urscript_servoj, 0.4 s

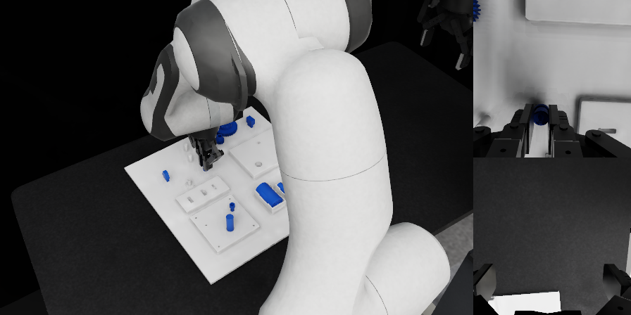R joints 0 -41 -1 -153 0 113 44, 331 -256 307, 0 1 -100, -100 0 0, 85. L joints 2 25 -8 -127 7 152 28, 547 185 41, 1 0 -100, -100 -9 -1, 12. Camera -178 507 884, 60 -34 -73, -51 -86 -2
servoj([-0.0051, -0.7122, -0.0192, -2.6739, -0.0044, 1.9656, 0.7692]) # right
rq_move(0) # right
servoj([0.0297, 0.4287, -0.1374, -2.2223, 0.1151, 2.6521, 0.4965]) # left
rq_move(219) # left

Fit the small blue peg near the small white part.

servoj([0.1089, 0.3051, -0.1464, -2.3722, 0.1090, 2.7565, 0.5664]) # left
rq_move(254) # left
